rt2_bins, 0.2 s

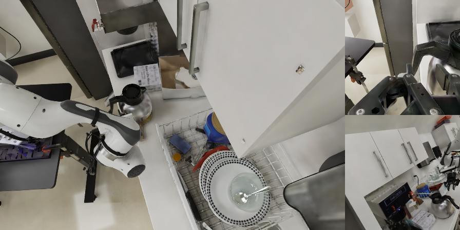R 508 -35 185, -34 87 -36, 94 33 -9, 39. Camera 739 -510 1071, 3 45 -89, 100 -8 -1

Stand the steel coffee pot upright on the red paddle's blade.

0 130 124 133 128 128 128 141
